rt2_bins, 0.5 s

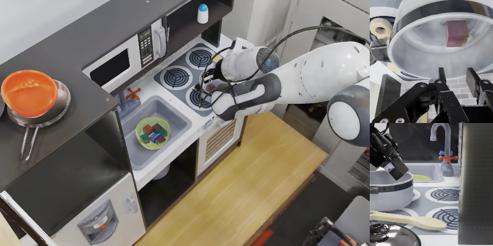R 776 -218 71, 65 -11 -76, 20 98 3, 33. Camera 226 446 1031, 40 -40 -82, -71 -71 0

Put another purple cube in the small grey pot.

0 133 163 144 121 131 137 159
